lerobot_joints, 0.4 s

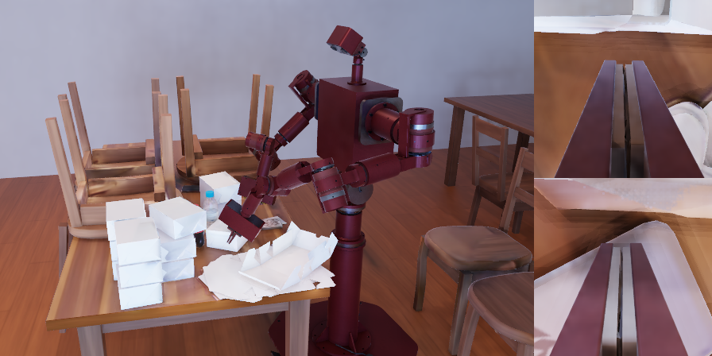R joints 138 -88 -134 -94 28 110 -1, 365 -110 61, 30 10 -95, 76 -62 18, 0. L joints 3 79 29 -86 -73 30 45, 497 57 62, 25 -46 -85, -67 55 -50, 0. Camera 949 1677 903, -32 -88 -34, -94 34 0
{"right_j1.pos": 138.4, "right_j2.pos": -88.2, "right_j3.pos": -133.6, "right_j4.pos": -94.3, "right_j5.pos": 27.9, "right_j6.pos": 109.8, "right_j7.pos": -0.7, "right_grip.pos": 0, "left_j1.pos": 3.5, "left_j2.pos": 78.9, "left_j3.pos": 29.4, "left_j4.pos": -86.0, "left_j5.pos": -72.7, "left_j6.pos": 29.9, "left_j7.pos": 44.7, "left_grip.pos": 0}

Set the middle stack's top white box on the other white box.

{"right_j1.pos": 140.4, "right_j2.pos": -88.8, "right_j3.pos": -131.7, "right_j4.pos": -96.2, "right_j5.pos": 29.2, "right_j6.pos": 114.0, "right_j7.pos": -0.7, "right_grip.pos": 0, "left_j1.pos": 0.8, "left_j2.pos": 78.2, "left_j3.pos": 28.4, "left_j4.pos": -88.4, "left_j5.pos": -73.8, "left_j6.pos": 32.0, "left_j7.pos": 43.9, "left_grip.pos": 0}
